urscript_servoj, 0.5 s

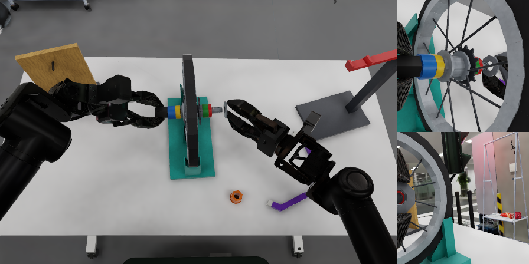R joints -16 -28 18 -82 -122 37 -3, 553 -65 163, 64 76 -10, -13 -2 -99, 41. L joints -38 44 -36 -95 6 19 -61, 535 113 163, 24 -71 -67, -96 -8 -27, 28. Camera 154 26 861, 43 -2 -90, 1 -100 3
servoj([-0.2803, -0.4891, 0.3213, -1.4315, -2.1369, 0.6513, -0.0467]) # right
rq_move(144) # right
servoj([-0.6607, 0.7743, -0.6305, -1.6594, 0.1061, 0.3312, -1.0694]) # left
rq_move(179) # left

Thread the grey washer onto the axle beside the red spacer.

servoj([-0.3084, -0.4741, 0.3463, -1.4043, -2.1244, 0.6638, -0.0408]) # right
rq_move(255) # right
rq_move(255) # left
